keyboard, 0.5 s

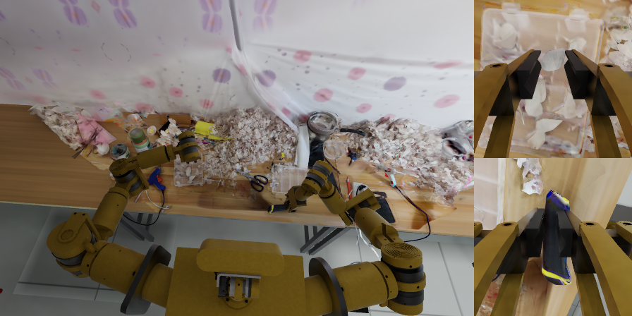R 257 1161 432, -1 98 19, 14 19 -97, 13. L -221 1164 675, -10 96 27, 98 5 20, 27. Camera 1202, 1 86 51, 100 -1 0

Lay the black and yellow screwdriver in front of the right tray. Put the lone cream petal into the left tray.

R> f9 s3 z30 L> a3 f7 w5 z13
